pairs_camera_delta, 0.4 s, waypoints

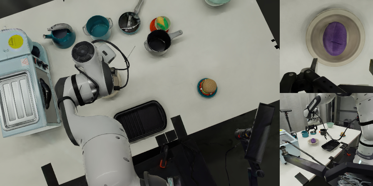R -171 -77 991, -1 13 99, -100 -1 -1, 88. Camera 1113, 0 -14 -99

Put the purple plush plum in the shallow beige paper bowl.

position x=+3 y=+7 z=-3 rotation rx=-0.2 ry=+1.0 rz=+0.2 grip=-1
